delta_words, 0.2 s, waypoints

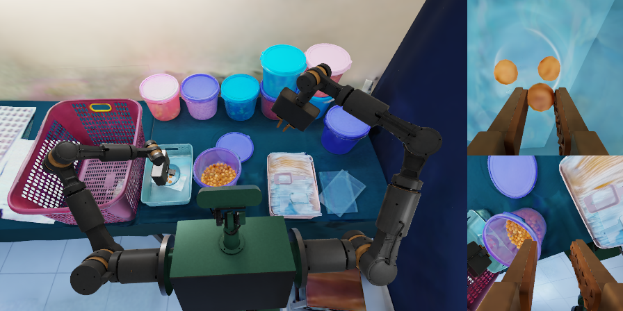R 173 750 613, -26 96 9, 81 26 -53, 20. L -346 1108 585, 0 100 0, -1 0 -100, 15. Camera 1153, -1 84 54, 100 1 0

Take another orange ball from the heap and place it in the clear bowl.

R left 2 down 3 near 2 tipaway 0 open 1 L open 10
